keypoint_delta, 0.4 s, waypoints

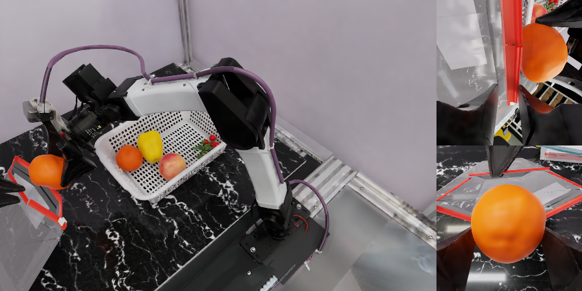R -354 501 351, -71 31 -64, -66 3 75, 77. L -414 492 287, 52 67 53, 46 -74 49, 25. Camera 698, 0 77 64, 100 0 0

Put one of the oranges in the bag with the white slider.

R473547472488497511509495487 L499501499490517490513480514
